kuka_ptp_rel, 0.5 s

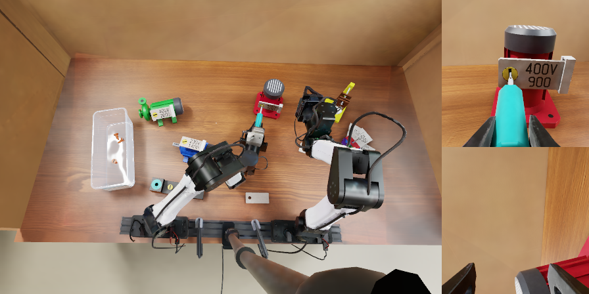R joints -4 100 40 46 -7 91, 477 -263 166, 97 4 -25, -25 5 -97, 53. L joints -56 138 54 86 -42 -3, 381 -96 92, 98 -22 1, -22 -97 7, 21. Camera -37 23 930, 36 2 -93, 4 -100 -1

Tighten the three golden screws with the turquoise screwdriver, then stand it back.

R: GRIP(54.0)
L: PTP_REL {A1 0.10, A2 0.01, A3 -0.05, A4 0.02, A5 0.09, A6 0.00}
L: GRIP(0.0)
